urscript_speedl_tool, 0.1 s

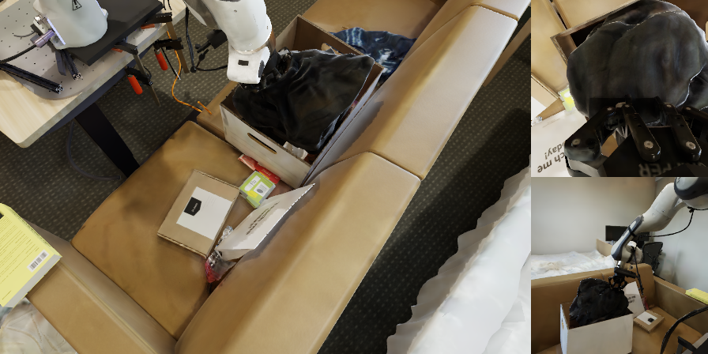R 15 655 589, 22 95 24, 84 -31 45, 31. Camera 1029, 0 89 45, 100 0 0

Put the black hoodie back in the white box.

speedl(in_tool([0.002, -0.042, 0.036, -0.16, 0.00, 0.02]), a=5)
rq_move(255)
